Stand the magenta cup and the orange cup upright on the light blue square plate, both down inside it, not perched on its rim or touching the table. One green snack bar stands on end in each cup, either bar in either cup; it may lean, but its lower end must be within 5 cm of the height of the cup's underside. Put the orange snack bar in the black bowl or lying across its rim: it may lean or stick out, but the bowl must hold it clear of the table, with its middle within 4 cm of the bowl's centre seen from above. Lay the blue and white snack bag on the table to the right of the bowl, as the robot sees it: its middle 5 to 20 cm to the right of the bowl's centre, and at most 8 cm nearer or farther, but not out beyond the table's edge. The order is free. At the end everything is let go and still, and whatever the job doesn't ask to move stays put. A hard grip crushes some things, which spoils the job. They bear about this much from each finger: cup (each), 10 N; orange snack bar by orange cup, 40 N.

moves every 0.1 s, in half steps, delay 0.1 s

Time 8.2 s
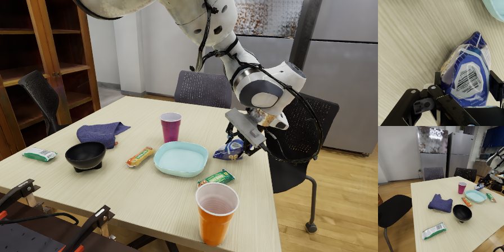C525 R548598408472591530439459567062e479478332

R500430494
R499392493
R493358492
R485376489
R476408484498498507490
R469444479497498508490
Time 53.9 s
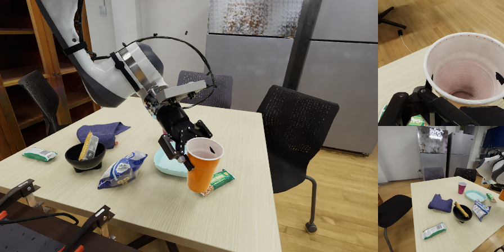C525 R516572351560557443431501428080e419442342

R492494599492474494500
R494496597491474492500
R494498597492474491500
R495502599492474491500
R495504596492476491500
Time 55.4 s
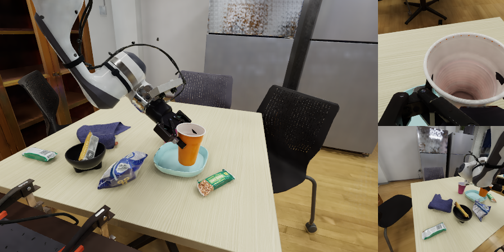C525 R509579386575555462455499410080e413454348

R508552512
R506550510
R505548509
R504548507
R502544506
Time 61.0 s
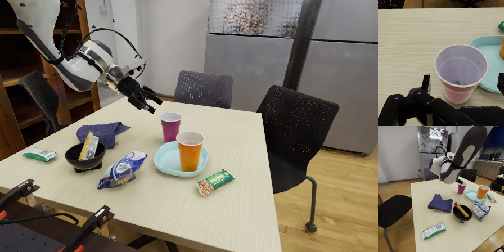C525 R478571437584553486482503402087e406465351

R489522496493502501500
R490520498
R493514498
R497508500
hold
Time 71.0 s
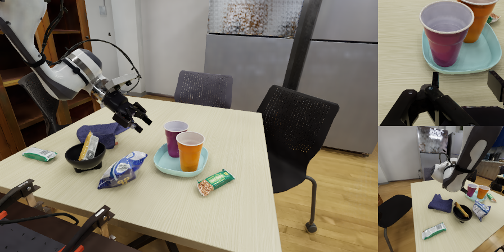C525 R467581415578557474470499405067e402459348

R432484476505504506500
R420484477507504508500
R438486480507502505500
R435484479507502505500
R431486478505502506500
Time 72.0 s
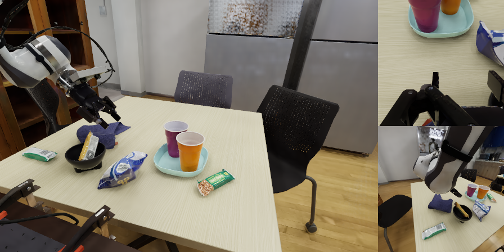C525 R438577412572565476470498405067e395450342

R442492481507502505500
R438492482507502505500
R435494482507504505500
R423496481508504506500
R443496486507504505500
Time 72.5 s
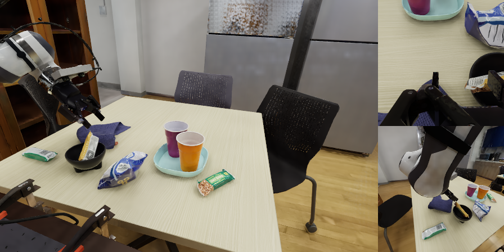C525 R423577410569568477471498404067e392448340

R439498487507504505500
R434502488507504505500
R423504490507504505500
R442502494507504502500
R439504497507504502500
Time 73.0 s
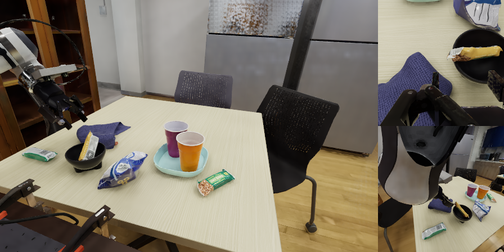C525 R409577408566572478471497404067e389447338

R435508498507504505500
R422512498507504505500
R443510501507504502500
R440516501507504502500
R436522502508504503500
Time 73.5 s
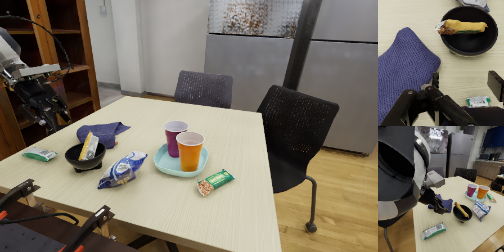C525 R395577406562575479472497404067e386448336

R425528501508504503500
R443526504507504502500
R440530504507504502500
R434532506507504502500
R429534506507504502500
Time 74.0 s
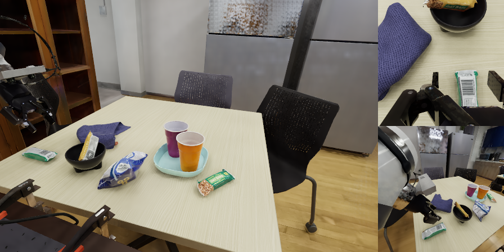C525 R381580404559579481472498404067e383449336

R443530507506504500500
R450530506506504500500
R458528510506504500500
R464526510506506500500
R468524509507506499500
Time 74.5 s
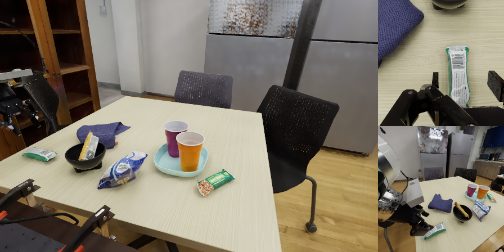C525 R369583404556581482473497404067e380453336

R474522509507506499500
R478522508506504498500
R482520507506504498500
R485520507506504498500
R485520507504504499500
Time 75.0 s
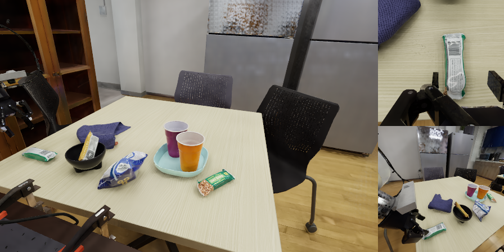C525 R363584403555582483473498404067e378455336

R485520507504506499500
R492518509506506498500
R499516508505504496500
R502516509505504496500
R504514507505504496500
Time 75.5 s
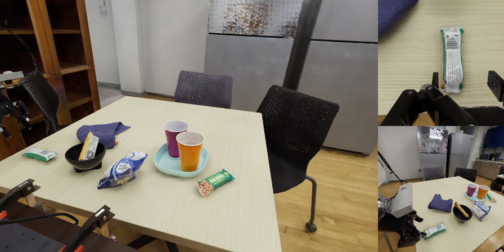C525 R361585403554582483473498404067e377456336

R504514507505504496500
R504514507505504496500
R504512507505504496500
R505510506
R505504506
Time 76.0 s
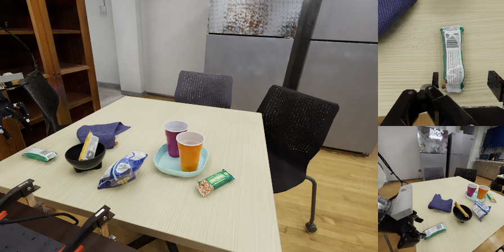C525 R361586403554582482471499404067e377458336

R505500506
R504496505
R503496503
R503496500
hold
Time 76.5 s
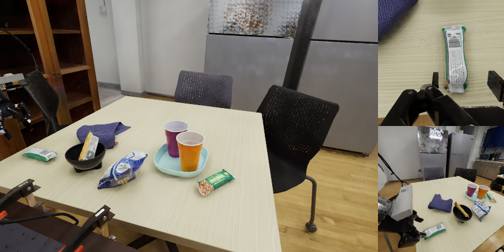C525 R361587404555582483470500405067e377459336

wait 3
R508526501
R515554503
R518578503
R518594506
R509592511
R505584515
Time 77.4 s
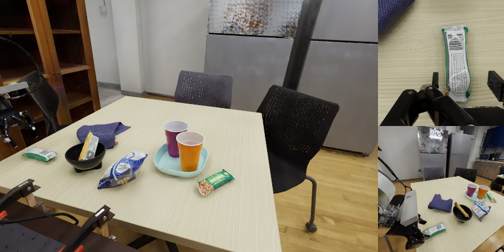C525 R365595403557580482471500404067e376463338

R499564517502500506500
R496546517502500506500
R493536516504500507500
R493532516504500507500
R493526514504500507460
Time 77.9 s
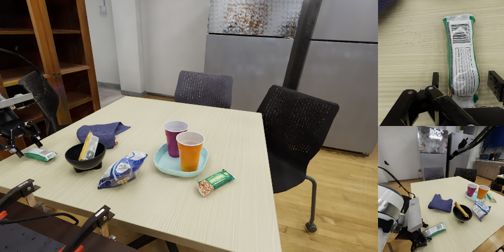C525 R366604403557580482471500404067e375470339

R495522512502500506460
R495518512502500506460
R495516512502500506460
R493514511502500506460
R495516510502500506462
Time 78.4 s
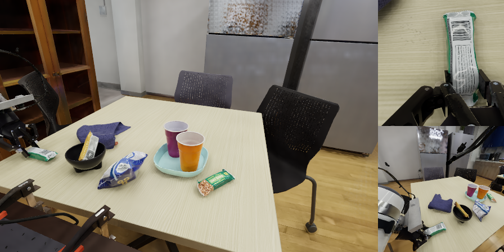C525 R366605403557580482471500404038e375471340

R495516510502500506462
R495516507502500506462
R494516505
R494514502
R493514501
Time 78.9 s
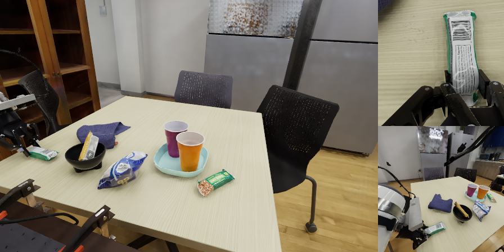C525 R366605405556581483470500404038e376471340

R494514500
R494486500
R494458500
R495432497
R496406493
R501386486
R506374476
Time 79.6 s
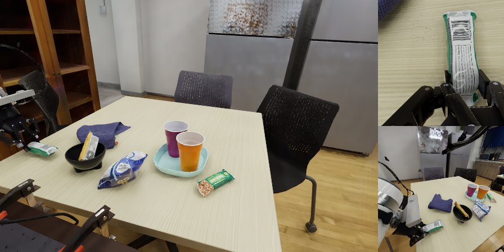C525 R364600408554583486471502404037e376468340

R512396468492500497490
R516424463490500495490
R519450460490498495490
R517466462490498495490
R517470464490498495490
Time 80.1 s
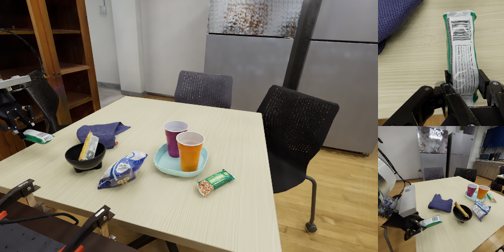C525 R363590409553584486470503405037e378460338

R514468467490498495490
R512468474492498497490
R506474482
R504484489
R502496496
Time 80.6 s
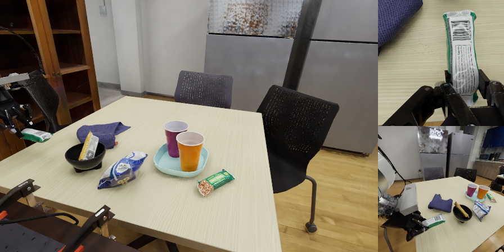C525 R365586405555582483471500404037e378457337

R502504499
R500506503
R498506504
R497506505
R497506505
R497506505
R497506505
R497506505
R497506505
R534476503506506513490
R570444498511510525490
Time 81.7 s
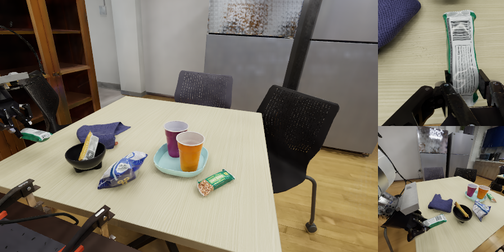C525 R366585404555582483471499404037e380454336

R606414491514516535490
R630388476514518541490
R599404465510514533490
R593404452511514535490
R589406447514514538490
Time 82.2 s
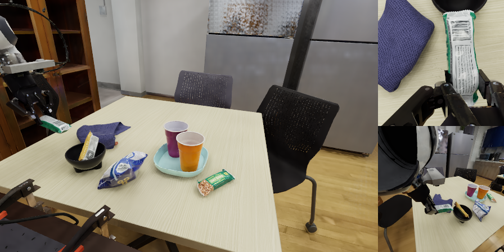C525 R383574408539591486464501407037e394437333

R600404448515514542490
R616396451518516545490
R613406456520516541490
R600418457520514536490
R584432460519512531490
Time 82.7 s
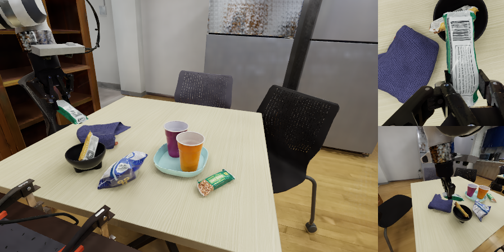C525 R403558405517598491455500411037e411421320

R551454464515508524490
R553462470515508524490
R560464475515510524490
R577464479518510527490
R564468482515508521490
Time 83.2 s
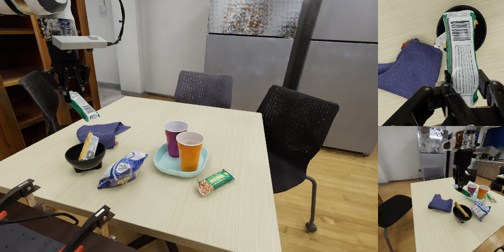C525 R416551401502600498450499413037e420414310

R568470481517510520490
R569472483518510521490
R579474482520512523490
R568478484517510517490
R572482483517510517490
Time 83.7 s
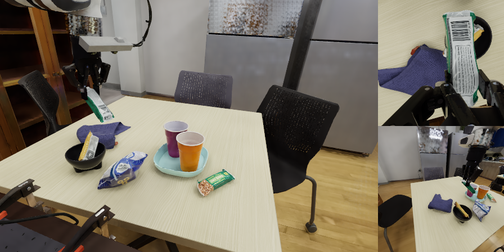C525 R430548399488599505446498416037e425411305

R574484484518510518490
R585486485520510520490
R573486487517510514490
R576486487519510516490
R576486487520510517490
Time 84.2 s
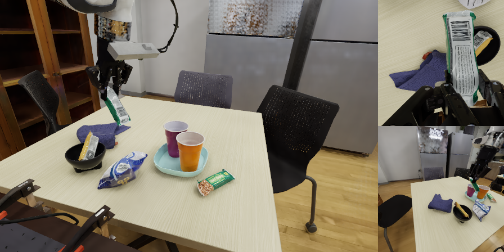C525 R445547398478597514442498419037e429411303

R585486485520512520490
R571488484514510517490
R573490487514508517490
R574488494517508520490
R587490500518510521490
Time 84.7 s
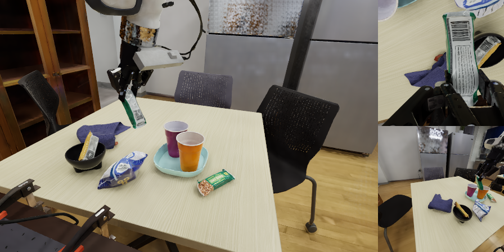C525 R459546395470592524437500422037e433411302

R575492502516510518490
R579494503517510517490
R580494505518510518490
R590494504520510520490
R579496506517508517490
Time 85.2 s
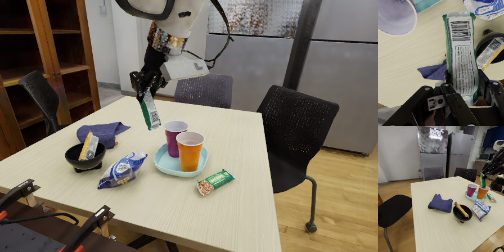C525 R473546393461585535433500426037e439413303

R583496505517508517490
R586496508520510517490
R593494507520510517490
R582496506517510514490
R576496506516508513490
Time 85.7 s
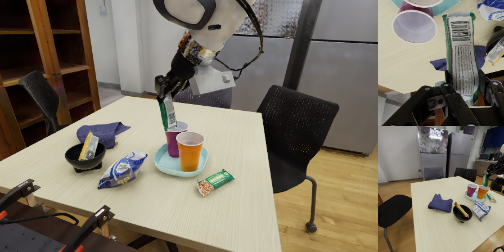C525 R488545391455577545429500429037e446416307

R565496508516508513490
R557496509515506511490
R552496508513506510490
R546494508512506508490
R539494509511506507490
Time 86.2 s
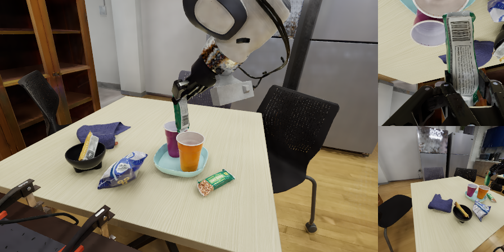C525 R498545391452571551427499432037e453420310

R533494508510504505490
R531492508510504505490
R532492507510504505490
R531492505510506505490
R528494505510506505490
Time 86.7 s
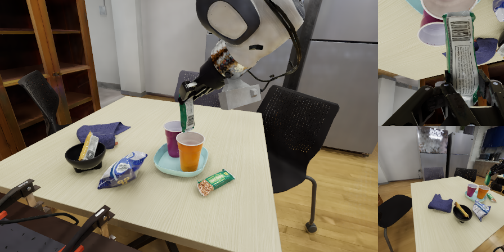C525 R502545391450568554426499432037e456422311

R522494505508504503490
R515494505507504502490
R514492507506502500490
R511492507504502502490
R511492507504502502490
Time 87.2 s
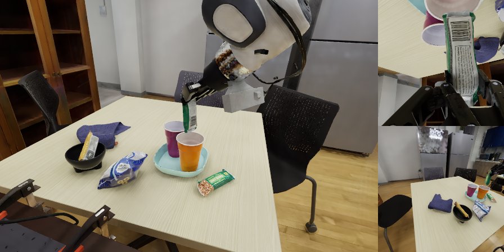C525 R504545391450567555426499433037e457423311

R510494505
R507498502
hold
hold
hold
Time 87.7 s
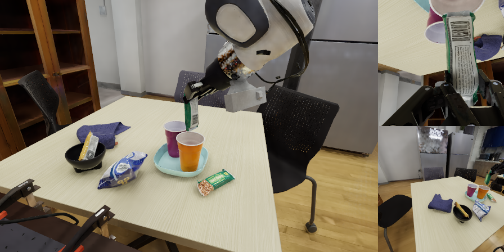C525 R505545392450566556425500434037e458424312

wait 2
R500528500
R500558500
R500558500
R501576502
R503584503
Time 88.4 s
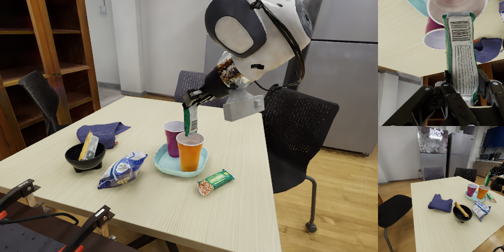C525 R505550391449565557425500434037e459426314

R505566506
R505570506
R508566506
R508566506
R508550506
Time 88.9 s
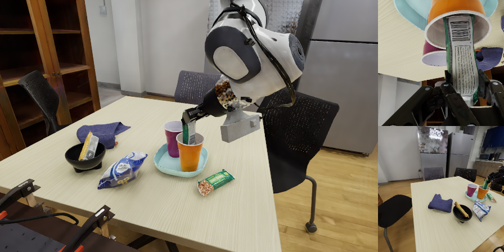C525 R504562391448564557426499433037e464433319

R508544506
R507538508
R507536508499502496490
R505534506
R507532505499502496490
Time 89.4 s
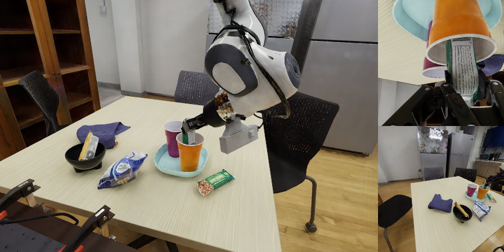C525 R504569391448564557426499433037e466437321

R505530503498504494490
R505530503498504494490
R504528505498502494490e515508495
R504522505e515506493
R505516503
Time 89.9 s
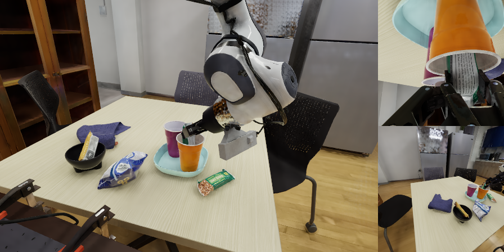C525 R505573392449564557425500434037e468440322

R506512500
R504510499
R502508499496500495490
R502508499496500495490
R500508497
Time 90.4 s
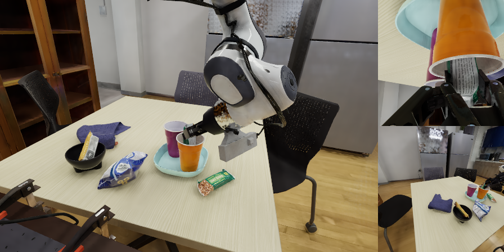C525 R505574392450564558425500434037e469440322

R499504496
R498502494
R499500496
R497498497
R497498497
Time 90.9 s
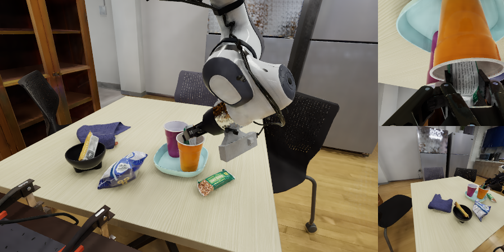C525 R506575392450565557425501434037e470440321

R496498498
R496498498
R496498498
R497498497
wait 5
R500496500500500500516
R500496500500500500516
R500496500500500500516
R500498500500500500510
